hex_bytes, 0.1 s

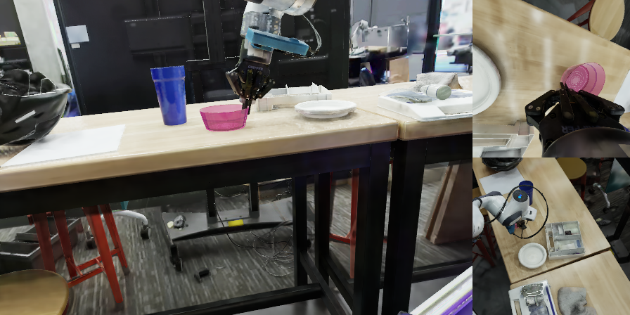R 13 136 775, -25 96 -9, -90 -27 -35, 3. Camera 173, -3 32 95, 100 8 0

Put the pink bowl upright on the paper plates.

800800800800800800FFF
